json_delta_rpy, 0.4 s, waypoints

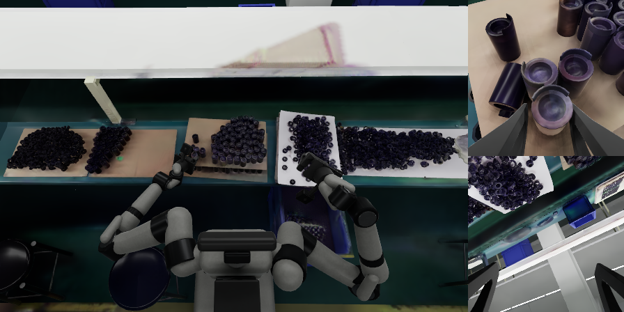R 275 -266 422, 79 -3 -61, 34 85 40, 89. L 484 188 89, 73 -43 -53, -50 -86 0, 37. Camera -117 17 1197, 48 -2 -88, -2 -100 1

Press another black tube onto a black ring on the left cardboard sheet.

{"right": {"position": {"x": 0.0, "y": 1.0, "z": 2.0}}, "left": {"position": {"x": -0.7, "y": -2.3, "z": -0.2}, "rotation": {"roll": -0.4, "pitch": 0.1, "yaw": -0.5}, "grip": 0.00}}
